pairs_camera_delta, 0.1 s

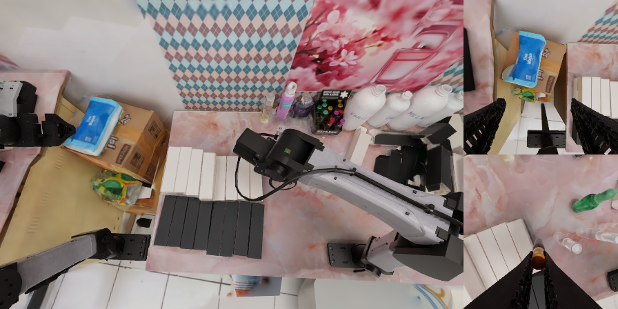R 129 37 573, 17 8 98, 93 33 -19, 15. L -431 -59 455, 3 -14 99, 100 1 -3, 94. Camera 705, -2 -36 -93

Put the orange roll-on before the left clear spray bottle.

R: position x=+4 y=+28 z=-21 rotation rx=+1.4 ry=-1.8 rz=-0.4 grip=-15 | L: rotation rx=+0.0 ry=+0.1 rz=+0.0
